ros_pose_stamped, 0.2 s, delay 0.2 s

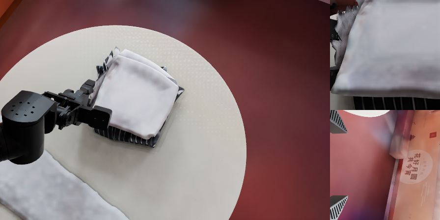R 478 -340 176, 77 21 -60, 26 -97 -1, 108. L 522 372 37, 63 6 -78, -78 3 -63, 40. Camera 200 32 957, 35 12 -93, 33 -94 0
right_pose: {position: {x: 0.4779, y: -0.3403, z: 0.1763}, orientation: {x: -0.886, y: -0.114, z: -0.445, w: 0.063}}
right_gripper: {position: 0.1078}
left_pose: {position: {x: 0.5221, y: 0.3721, z: 0.0368}, orientation: {x: -0.664, y: 0.669, z: -0.210, w: 0.259}}
left_gripper: {position: 0.0403}

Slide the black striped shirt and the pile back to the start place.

left_pose: {position: {x: 0.5172, y: 0.3195, z: 0.0351}, orientation: {x: -0.661, y: 0.674, z: -0.213, w: 0.250}}
left_gripper: {position: 0.0398}
